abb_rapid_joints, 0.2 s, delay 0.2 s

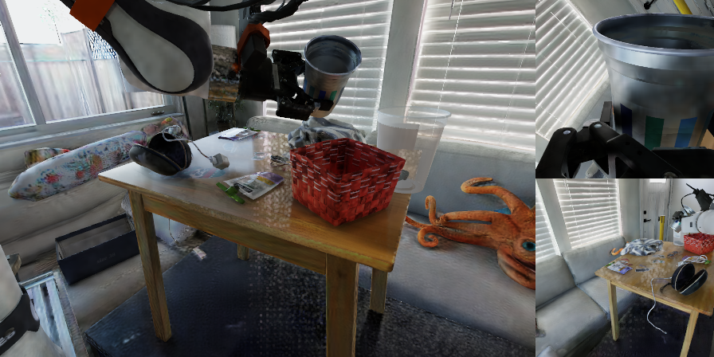R joints 3 -21 -5 -151 -134 139 5, 559 -98 174, 86 -49 -15, -47 -62 -63, 83. Camera 102 -429 226, 62 68 -39, 73 -68 -2
MoveAbsJ [3.4,-21.3,-5.5,-150.6,-134.4,138.9,4.9], vmax, fine, tool0;
g_MoveTo 82.9;

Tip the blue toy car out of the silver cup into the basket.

MoveAbsJ [3.1,-23.0,-7.4,-151.9,-138.8,141.5,7.5], vmax, fine, tool0;
g_MoveTo 83.2;
